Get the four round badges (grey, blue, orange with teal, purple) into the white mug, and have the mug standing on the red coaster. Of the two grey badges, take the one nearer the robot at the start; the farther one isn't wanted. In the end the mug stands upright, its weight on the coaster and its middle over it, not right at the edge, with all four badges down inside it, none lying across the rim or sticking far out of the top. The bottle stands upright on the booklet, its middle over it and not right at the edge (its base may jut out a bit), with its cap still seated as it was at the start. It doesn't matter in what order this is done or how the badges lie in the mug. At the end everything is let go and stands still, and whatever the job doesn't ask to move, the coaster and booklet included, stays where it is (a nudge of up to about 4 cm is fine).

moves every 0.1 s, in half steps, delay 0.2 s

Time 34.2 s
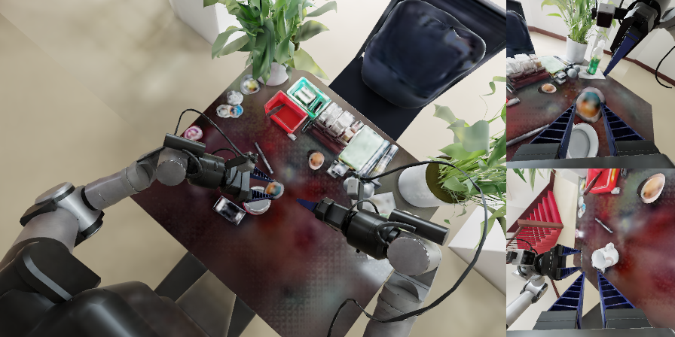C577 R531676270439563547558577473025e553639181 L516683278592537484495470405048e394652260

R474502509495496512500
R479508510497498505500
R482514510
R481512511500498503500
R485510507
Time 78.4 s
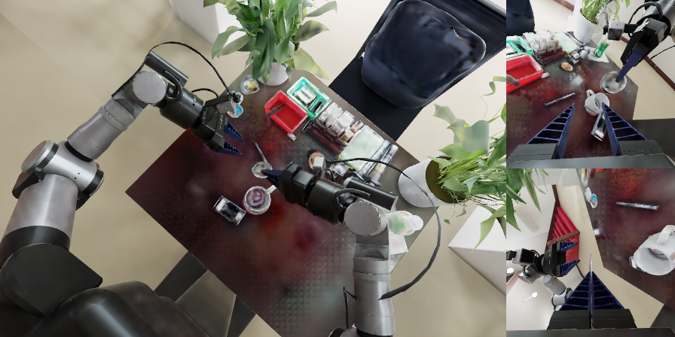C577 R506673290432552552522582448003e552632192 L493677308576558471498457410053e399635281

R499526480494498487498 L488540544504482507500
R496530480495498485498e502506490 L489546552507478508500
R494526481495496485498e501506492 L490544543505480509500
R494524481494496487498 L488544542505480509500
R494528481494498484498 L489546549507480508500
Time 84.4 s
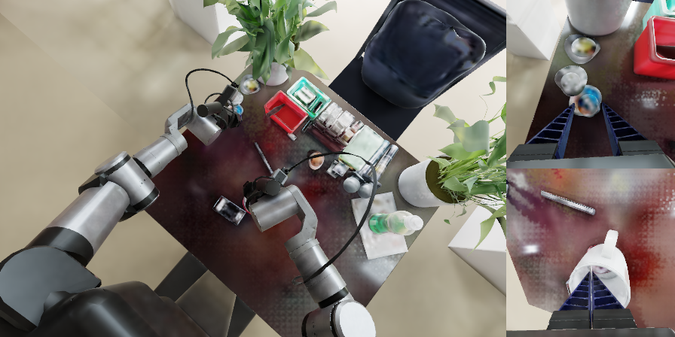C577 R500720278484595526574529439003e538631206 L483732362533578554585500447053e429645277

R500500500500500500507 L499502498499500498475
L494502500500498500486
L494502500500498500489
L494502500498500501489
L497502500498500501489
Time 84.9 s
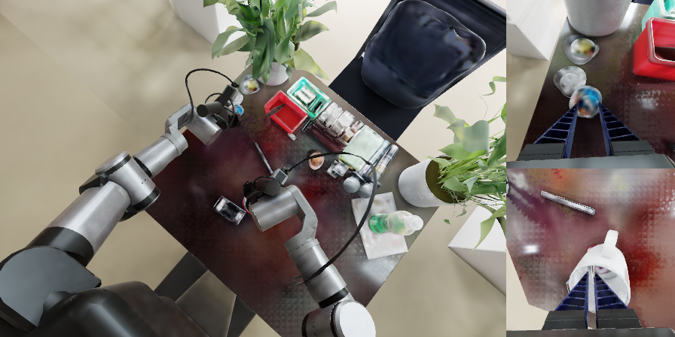C577 R500720278484595526574529439011e539631206 L483732362534577554585500447040e429645277

L496502501
R503484497 L497492500
R506470492 L497482500
R505452488 L501468502
R504444486 L507458505
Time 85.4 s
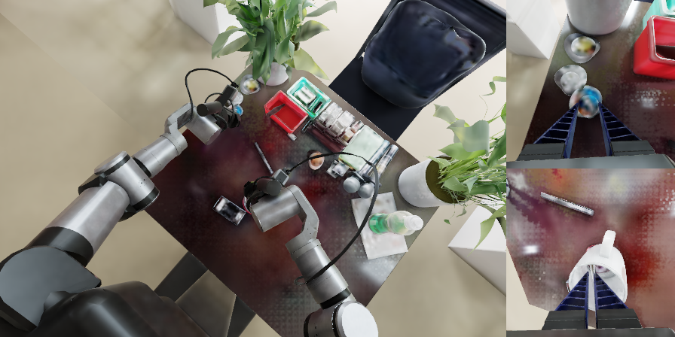C577 R501718278484595526573529438011e540630206 L483732361533578553585500447040e428645277

R504446489 L507456505
R504452489 L504458505
R499472493 L504472505
R496490498 L505486503
L504494502
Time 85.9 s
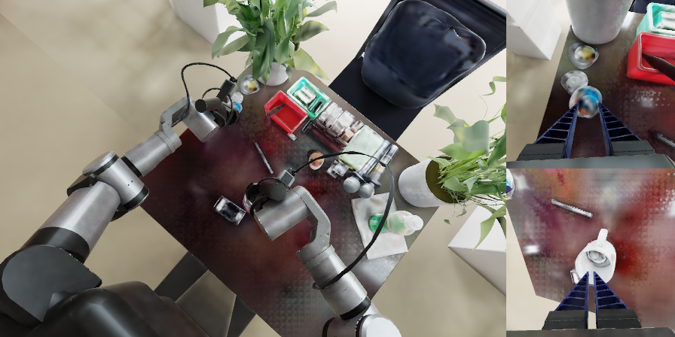C577 R503706275484595526573529438011e547626203 L482724361533578553585500447040e422645277

L504496505
L504496505
L505494503
L507492502
L504494502
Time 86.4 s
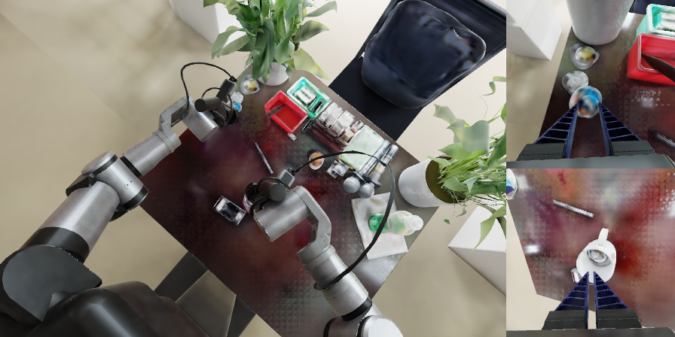C577 R503706274484595526573529439011e547625203 L482724361533578553585500447040e421645277

hold
hold
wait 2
R501492502502498509514 L506488482499508493490
R501482502505496515514 L510476462497518487490
R507474505506498516508 L505472448497520487490
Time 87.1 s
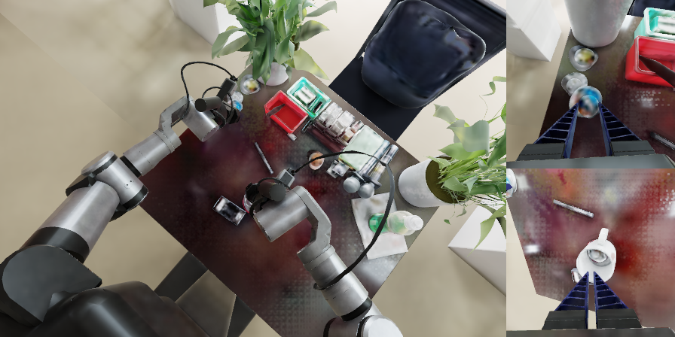C577 R503705274482595526573530439014e548625203 L483722361535578553584499446040e420645277

R504468505507496518500 L507468441498518489490
R505480503505498512500 L506478458499512493490
R505476503503498510500 L508476457498514491490
R504466505505496515500 L511468443495518488490
R511460509507496518500 L509464434497520487490
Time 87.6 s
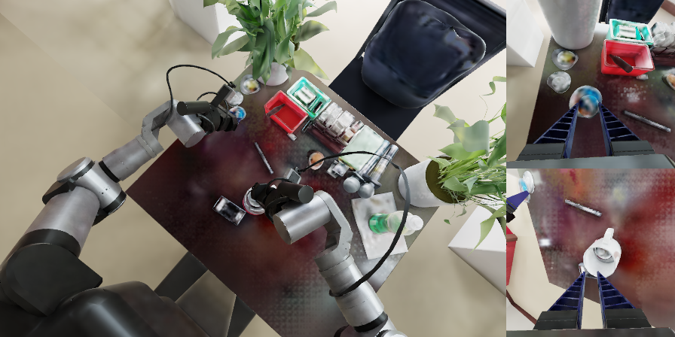C577 R503699275470591529571542443024e552625198 L486714349550574545575489434040e407647274

R511462506506496519500 L511462433497520487490
R515460508504498517500 L511462433497520487490
R514460507504498517500 L512460434497520487490
R512462508506498519500 L509462434497520487490
R514462507506498519500 L509460434498520486490
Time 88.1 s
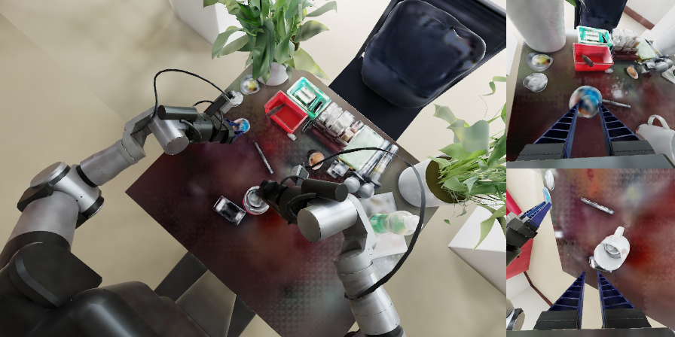C577 R504689276454583532565556449024e555624195 L490704333566568531560478423040e395645270

R514462507506496516500 L509462434497520487490
R514462507506496516500 L512462434497520487490
R512462508504498517500 L512460434497520487490
R513462510506498519500 L509462434497520487490
R511460509506496519500 L511462436497520487490e484502482
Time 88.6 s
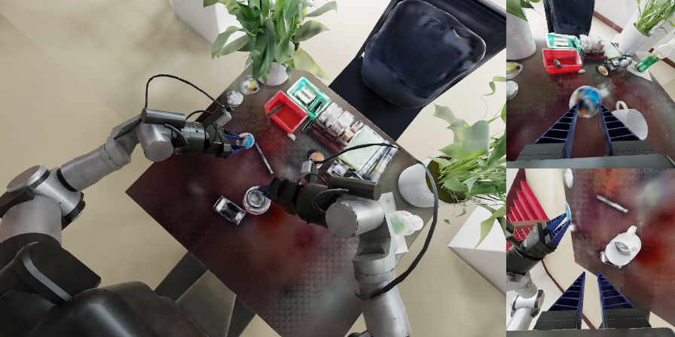C577 R506679277440573533557568455024e556624193 L494693315579560516541469414040e387642268

R508462509504496517500 L511462436497520487490e489506481
R497468515506498516500 L513462436495518485490
R490476519506498516500 L510464438497518487490
R492486512503498510500 L504478459498512491490
R492502509 L506478461498512491490
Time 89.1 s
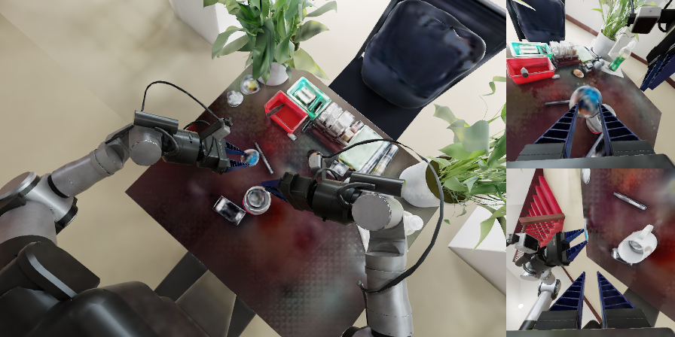C577 R506670280428560534547579460024e555624195 L497682299587549499520462409040e383642264

R484510509501500502500 L508470445497516490490
R488510508 L507478459496512493490
R492510507 L507482468498512491490
R491512508 L506480464497516487490
R488510508 L505488478496510493490
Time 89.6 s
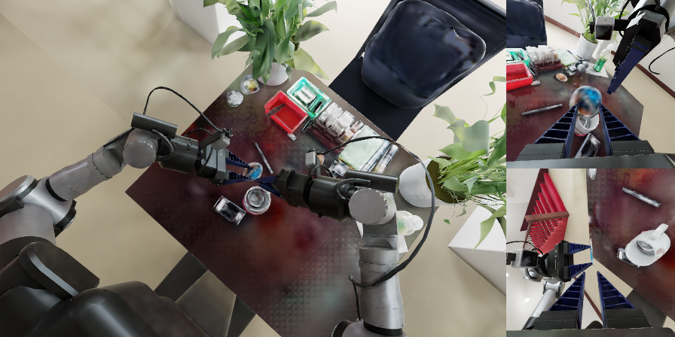C577 R503670282425557534544581461024e552626197 L499675288590542487505460409040e382642262

R491510505
R494508505
R495508504
R498504504500500500476
R501502502500500500476
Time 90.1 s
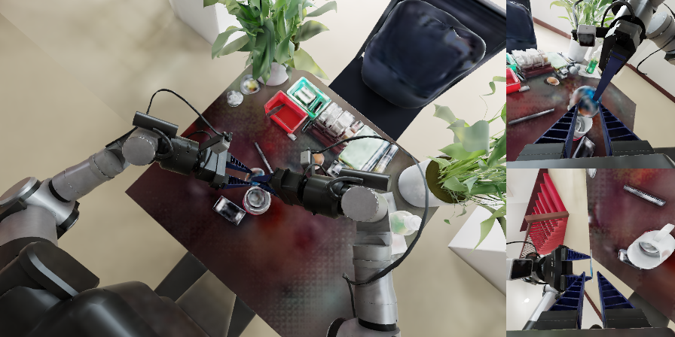C577 R500672283425557534544581461024e551626198 L500673284591537481498458409040e383644262

R501500502500500500489
hold
hold
hold
L497500500500500500514
L497500500500500500513
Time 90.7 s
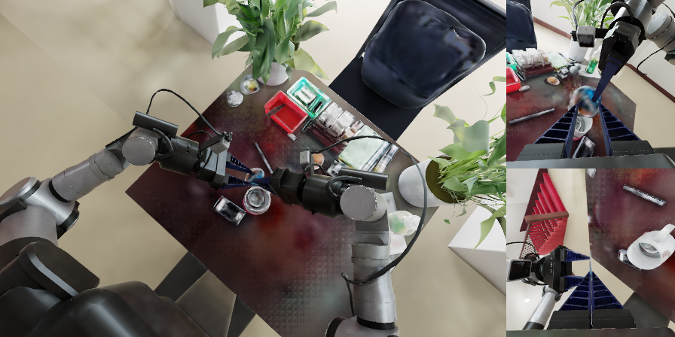C577 R500673283425557534544581461003e551626199 L500673284591537481498458409040e383644262

R512492495 L481494503500500500509
R524486488499502496498 L467486507
R528508481495504485498 L455478518
R522536476493504477498e516508473 L450474525
R509558474492506475498e509516477 L449474533
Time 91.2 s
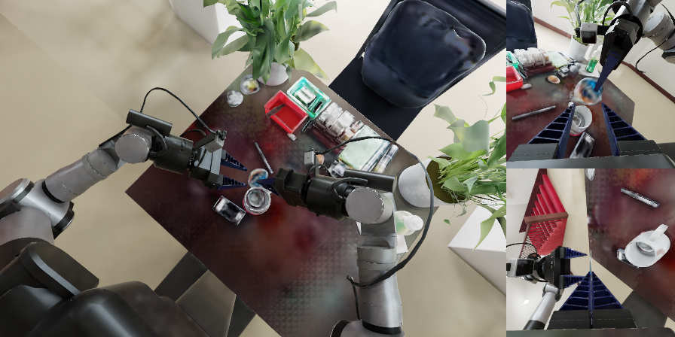C577 R504671282427559535546579460003e552626197 L496672285591537480498458409051e380642261

R497560479493506477498 L450474537
R496562480492504475498 L455474536
R496556483493504477498 L461478534
R495534488495502485498 L476486524
R497528490495504485498 L480488520
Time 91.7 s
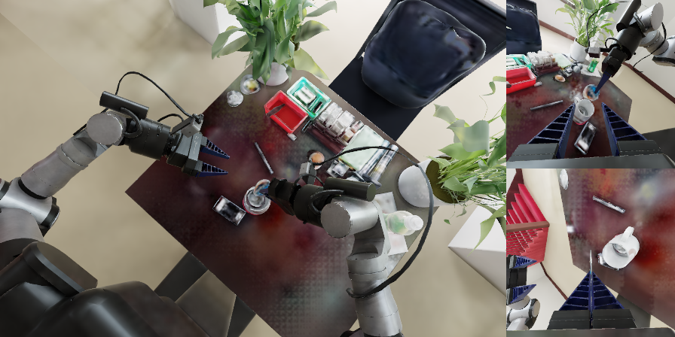C577 R506685277445576533559564452003e555627193 L484665292591537480498458409051e375637261

R501532492495506478498 L479488518
R496522493495502485498 L485490516
R496516495495502485498 L486492512
R499520496494506481498 L486490512
R493514492495502485498 L488492510
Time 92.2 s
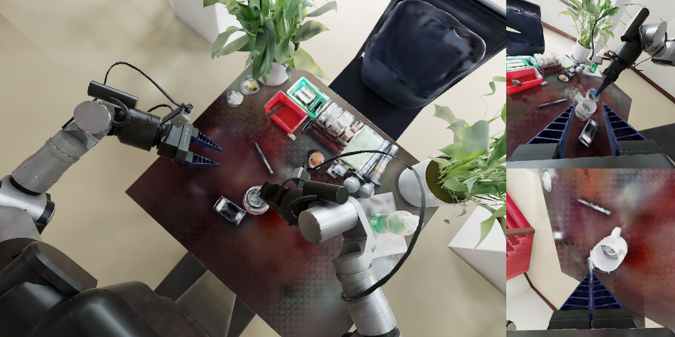C577 R506693275459586532566551445003e554627194 L479662297591537480498458409051e374635262

R496512493495502485498 L489494509
R499512496496502483498 L489494509
R496510495494502484498 L491494511
R497506497498502491498 L494494505e504508499
R497506497498500491498 L495494504e506508498
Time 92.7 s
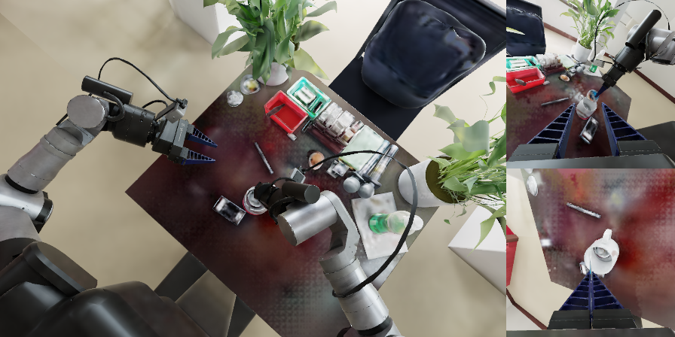C577 R505696274472592529571540442003e553625198 L476661299591538480498458409051e373634262

R502510496497504487498 L495492507
R499512496495504485498 L495490510
R499510496495502488498 L497492508
R499504498 L498494504
L500496503
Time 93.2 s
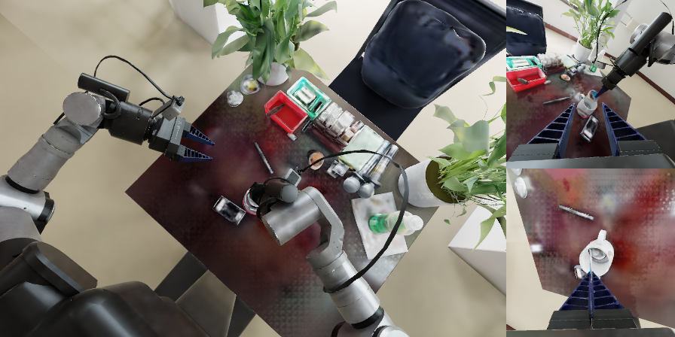C577 R505698274482595527573531439003e551624201 L475661300591538481498458409051e374635262

L500496500
L500496500
L501494502
hold
hold
hold
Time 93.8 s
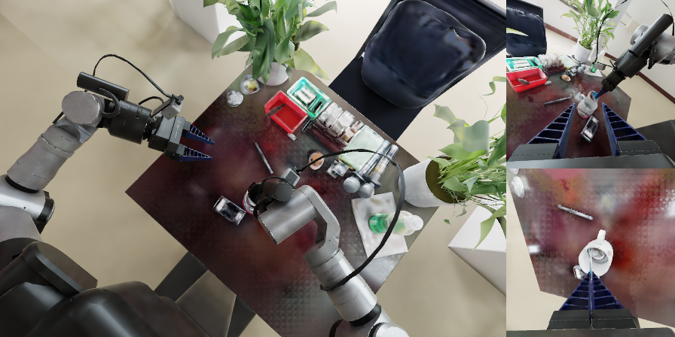C577 R505699274484595526573529438003e549624202 L475660300591538481498458409051e374635262

hold
R494522502500500500509
R488544508
R484560509
R486562512
R488560510
R488556510
R491544508
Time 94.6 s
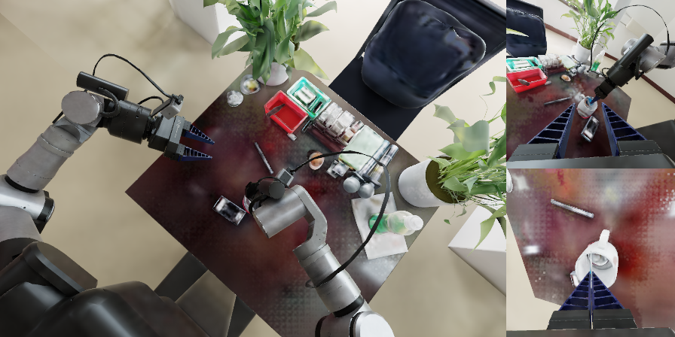C577 R502711276484595526573529438004e544629204 L475660300591538481498458409051e374634262

R494534505
R497518503500500500514
R498506501500498500507
hold
hold
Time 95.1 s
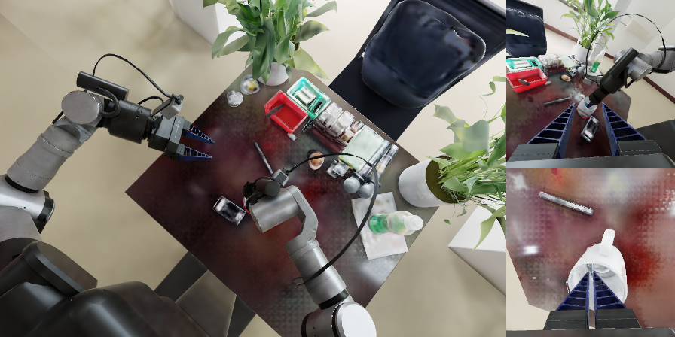C577 R501719277485595526573529438011e539632205 L475660300591538481498458409051e374634262

R496498501
R496498501
R497498503
R500484497
R505472493
R509458489
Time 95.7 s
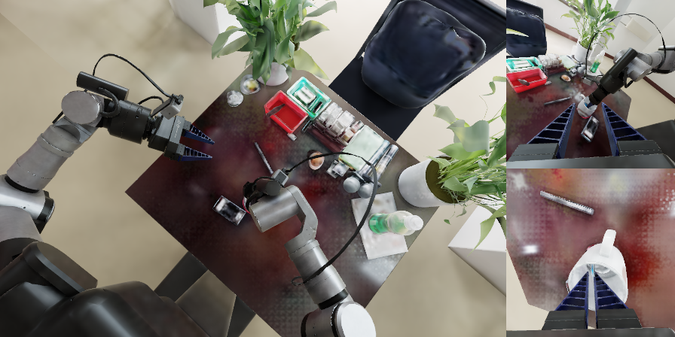C577 R501719277484595526574529439011e539632205 L475660300591538481498458409051e374634262

R508452488
R508446488
R507444486
R505450493501500502540
R503454497501500502540
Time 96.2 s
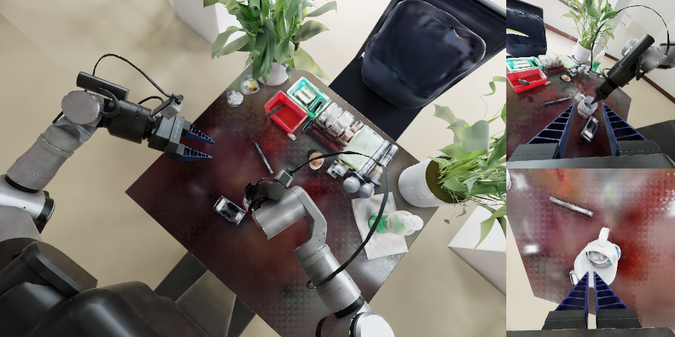C577 R503708274484595526573529439011e545628203 L475660300591538481498458409051e374634262

R503474497500502500526
R502490499500500500506
hold
hold
hold
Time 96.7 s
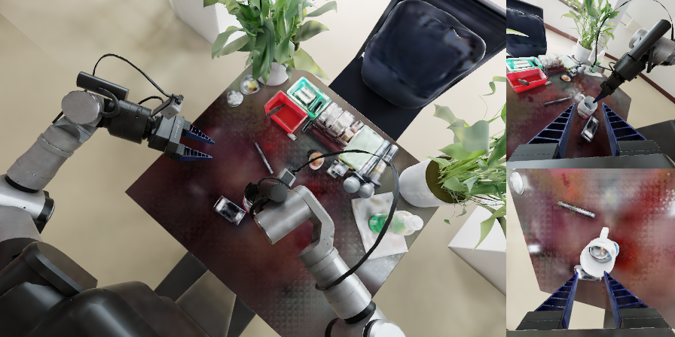C577 R503701274483595526573530439050e548625202 L475660300591538481498458409051e374634262

hold
hold
hold
hold
hold
hold
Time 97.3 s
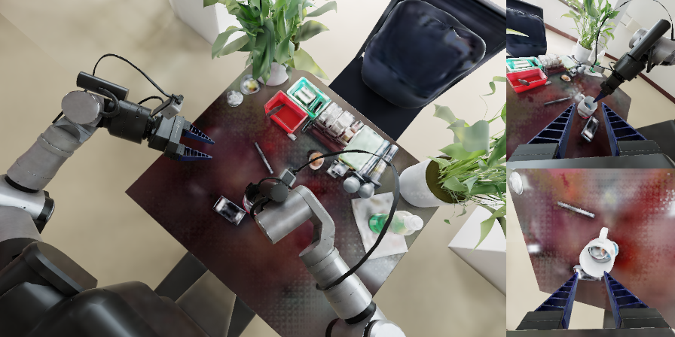C577 R503701274483595526573530439050e548625202 L475660300591538481498458409051e374634262

hold
hold
hold
hold
hold
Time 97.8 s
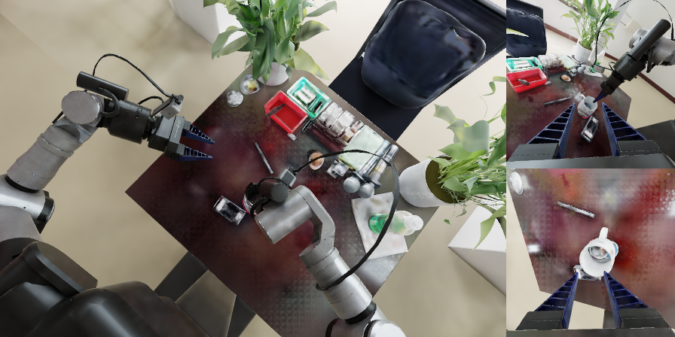C577 R503701274483595526573530439050e548625202 L475660300591538481498458409051e374634262

hold
hold
hold
hold
hold
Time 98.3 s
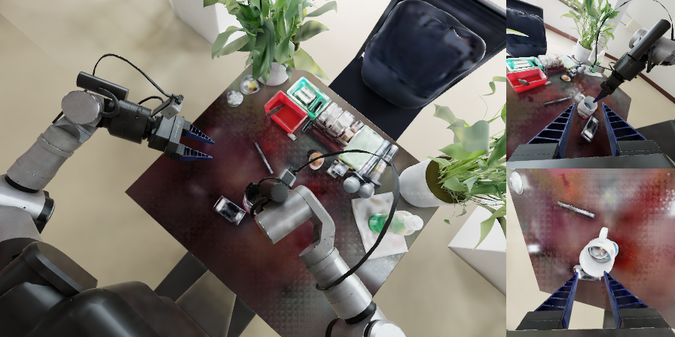C577 R503701274483595526573530439050e548625202 L475660300591538481498458409051e374634262

done
